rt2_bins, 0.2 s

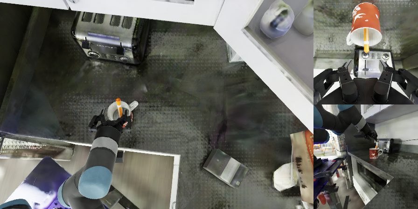R 496 129 176, 64 46 -61, -59 81 0, 59. Camera 444 -97 930, 21 16 -96, 60 -80 0

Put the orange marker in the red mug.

1 128 128 128 128 128 128 77
